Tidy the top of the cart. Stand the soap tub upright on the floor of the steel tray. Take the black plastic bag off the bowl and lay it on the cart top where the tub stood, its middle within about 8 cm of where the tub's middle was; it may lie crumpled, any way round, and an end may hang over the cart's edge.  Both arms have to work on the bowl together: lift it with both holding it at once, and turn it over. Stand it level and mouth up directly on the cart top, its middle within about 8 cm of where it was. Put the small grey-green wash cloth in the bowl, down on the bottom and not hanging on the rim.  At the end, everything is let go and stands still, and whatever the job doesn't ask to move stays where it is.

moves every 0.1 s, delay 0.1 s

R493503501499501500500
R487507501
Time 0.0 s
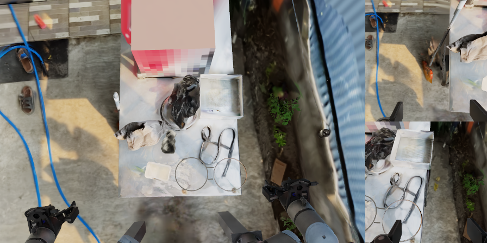C581 R593760237493587549599502512088 L388763214494588546599500513088

R469516503495503500495
R454524504493504500495
R435534505490506500490
R420541506488507500490
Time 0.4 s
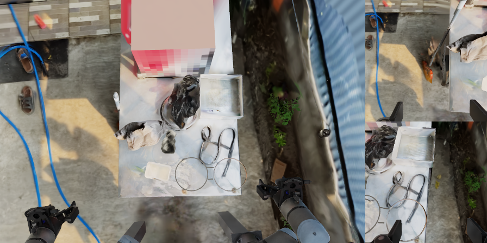C581 R586763238493588546600503510086 L388763214494588546599500513088

R409546507487508500487
R402549507486508500489
R399551507485509500487
R397551507485509499489
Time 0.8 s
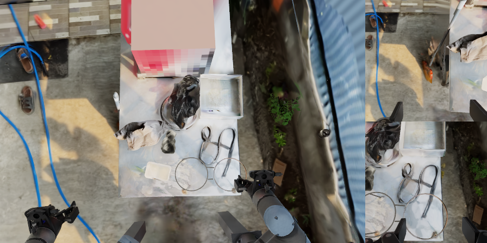C581 R566773240496593537600504503076 L388763214494588546599500513088

R396551507485509500488
R395551507485509500490
R395551507485509500488
R395551507485509500490
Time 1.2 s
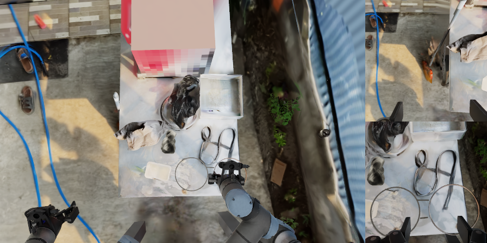C581 R541786242498597525600503495065 L388763214494588546599500513088

R395551507485509500487
R395552508485509500489
R395552507486508500489
R396552506487508500491
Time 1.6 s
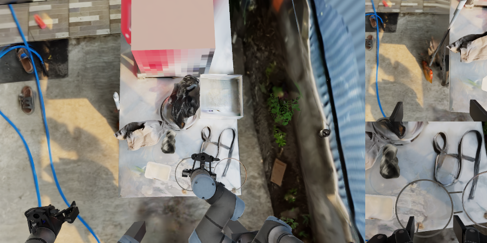C581 R516798243500599512599502487054 L388763214494588546599500513088

R397552503489507500492
R398552500491506500495
R400552496494504500500
R402552494496502500500
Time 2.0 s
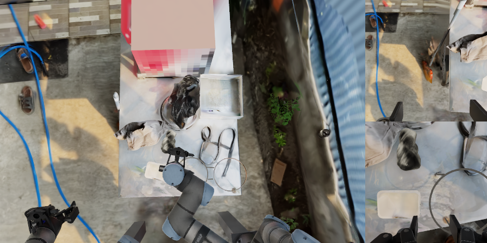C581 R491810244500600503598500481046 L388763214494588546599500513088

R410548492
R417545492
R434536493
R448528494
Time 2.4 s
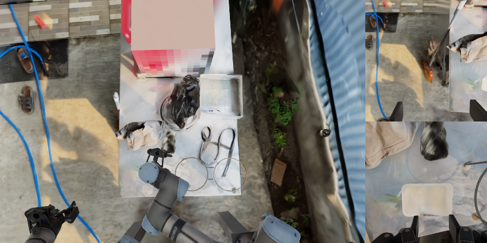C581 R470822243501600500598499480045 L388763214494588546599500513088

R465518496
R479511497
R488506499
R494503499
